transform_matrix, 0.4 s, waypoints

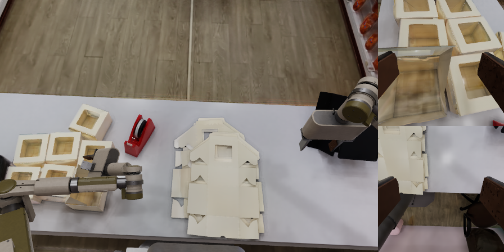R 422 -367 431, -2 1 -100, 3 -100 -1, 84. L 389 413 197, 19 75 -64, 98 -16 10, 84. Camera 17 19 1284, 47 1 -88, 5 -100 2
right matrix: 0.999 0.031 -0.022 0.422 0.031 -0.999 0.009 -0.367 -0.022 -0.010 -1.000 0.431; gripper: 0.084
left matrix: 0.030 0.982 0.187 0.389 0.645 -0.162 0.747 0.413 0.764 0.098 -0.638 0.197; gripper: 0.084

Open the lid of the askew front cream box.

right matrix: 0.999 0.031 -0.023 0.421 0.032 -0.999 0.009 -0.367 -0.023 -0.010 -1.000 0.431
left matrix: 0.033 0.981 0.189 0.394 0.643 -0.166 0.748 0.398 0.765 0.097 -0.636 0.222; gripper: 0.075
